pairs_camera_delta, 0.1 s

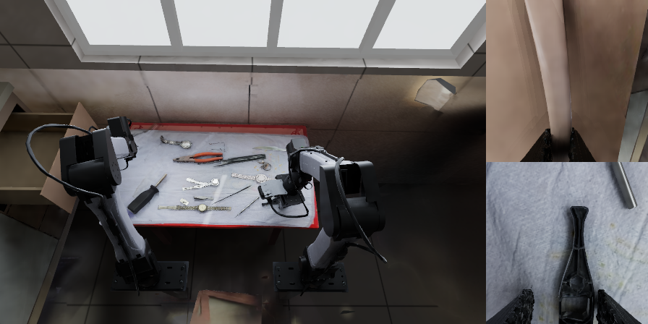R 124 131 904, -26 58 77, -27 -81 52, 44. L -536 -9 910, -94 19 27, 33 52 78, 13. Camera 856, 1 -51 -86

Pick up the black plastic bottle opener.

R: position x=+1 y=+1 z=+4 rotation rx=-0.3 ry=+0.2 rz=-0.1 | L: position x=-1 y=-4 z=-2 rotation rx=+1.6 ry=+0.4 rz=+0.4 grip=-13
